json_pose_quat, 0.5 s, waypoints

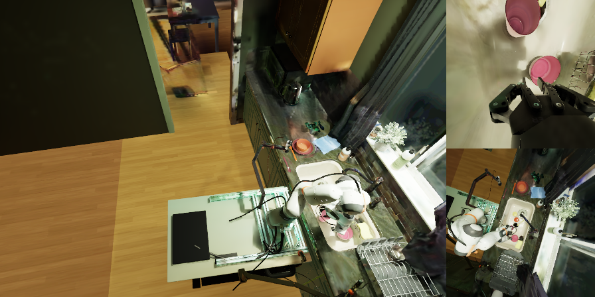R 384 -123 -108, 19 -4 -98, 98 6 18, 36. Camera -558 -589 1702, 7 60 -80, 99 -12 0
{"arm": {"position": [0.384, -0.123, -0.108], "rotation": [0.082, 0.683, 0.725, 0.050], "gripper": 0.036}}

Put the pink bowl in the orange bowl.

{"arm": {"position": [0.395, -0.123, -0.122], "rotation": [0.084, 0.680, 0.726, 0.059], "gripper": 0.037}}
